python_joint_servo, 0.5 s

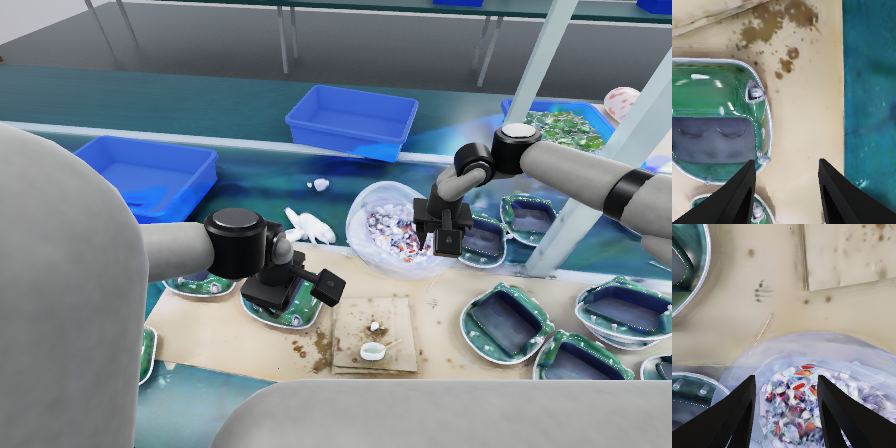R joints -44 36 -46 -83 -38 -53 -81, 490 -134 146, -10 1 -100, 15 99 -1, 39. L joints -43 64 -73 -134 -31 44 -71, 361 156 145, -3 5 -100, -95 31 4, 39. Torso joints 664. Base. Camera 62 58 651, 70 0 -72, 0 -100 0
right.servo_j([-0.762, 0.627, -0.802, -1.441, -0.659, -0.925, -1.421])
right.gripper.move(0.039)
left.servo_j([-0.751, 1.126, -1.267, -2.339, -0.535, 0.772, -1.237])
left.gripper.move(0.039)
torso.move(0.664)
base.move(0.000, 0.000, 0.000)

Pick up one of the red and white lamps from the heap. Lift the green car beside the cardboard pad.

right.gripper.move(0.038)
left.gripper.move(0.038)
base.move(0.024, 0.001, 0.003)
